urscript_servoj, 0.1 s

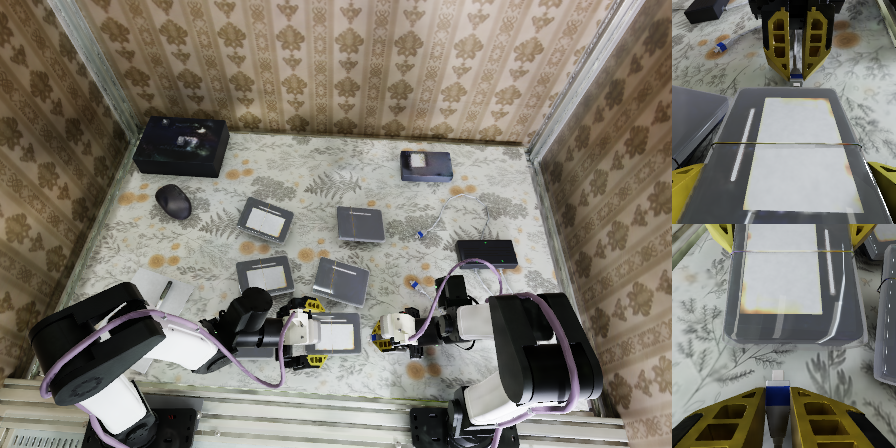R joints 2 91 18 -8 -60 -90, 174 -151 22, 4 86 -50, 98 5 18, 12. L joints -54 100 23 46 27 26, 173 -30 49, 13 -88 -46, -99 -6 -16, 83. Camera -83 -50 884, 53 -1 -85, 0 -100 1
servoj([0.0290, 1.5806, 0.3182, -0.1322, -1.0395, -1.5774]) # right
rq_move(221) # right
servoj([-0.9436, 1.7388, 0.3942, 0.8056, 0.4653, 0.4588]) # left
rq_move(26) # left

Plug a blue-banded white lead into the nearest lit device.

servoj([0.0492, 1.5758, 0.3169, -0.1005, -1.0353, -1.5373]) # right
rq_move(255) # right
rq_move(137) # left
